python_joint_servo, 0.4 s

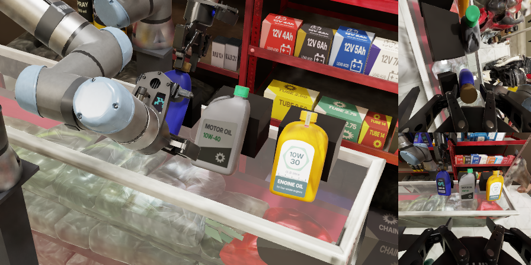R joints -88 -89 -117 -62 132 -88, 451 -327 229, 0 67 -74, 100 0 0, 87. L joints -105 -77 -133 -50 59 -8, 301 29 181, 1 -54 -84, -17 -83 53, 62. Camera 838 -1043 894, -33 72 -61, 90 44 3
right.servo_j([-1.534, -1.561, -2.046, -1.075, 2.304, -1.529])
right.gripper.move(0.087)
left.servo_j([-1.827, -1.351, -2.327, -0.866, 1.027, -0.144])
left.gripper.move(0.062)

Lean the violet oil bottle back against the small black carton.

left.servo_j([-1.810, -1.317, -2.318, -0.919, 1.025, -0.124])
left.gripper.move(0.087)
